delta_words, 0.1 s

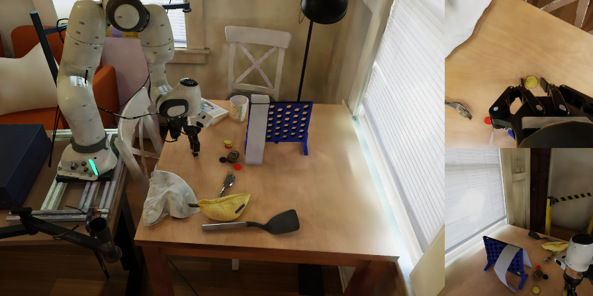R -129 991 1132, 0 100 0, -30 0 95, 48. Camera 1009, 0 65 76, 100 0 0

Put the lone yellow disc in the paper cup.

R right 4 down 4 away 3 tipaway 0 open 1
